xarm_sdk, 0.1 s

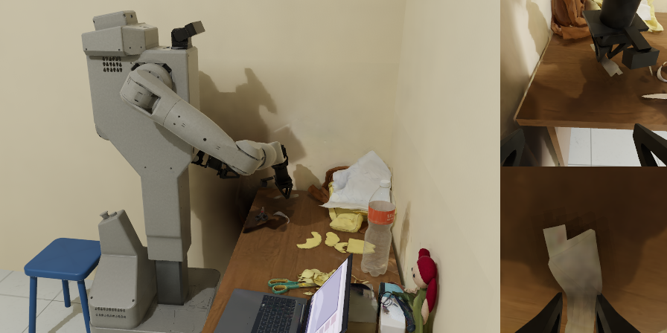R 502 179 38, 20 5 -98, -26 96 0, 27. L 276 241 115, 93 -1 -36, -1 -100 2, 89. Camera 547 -1752 881, -10 93 -34, 99 11 0
right.set_servo_cartesian([502.0, 179.4, 38.0, -179.8, 12.0, -164.6])
right.set_gripper_position(250)
left.set_servo_cartesian([276.0, 240.7, 114.9, 176.8, -68.8, 2.5])
left.set_gripper_position(839)

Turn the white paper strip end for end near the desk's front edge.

right.set_servo_cartesian([499.0, 184.0, 44.5, -180.1, 13.0, -154.8])
right.set_gripper_position(0)
left.set_servo_cartesian([276.0, 240.7, 114.9, 177.0, -68.9, 2.4])
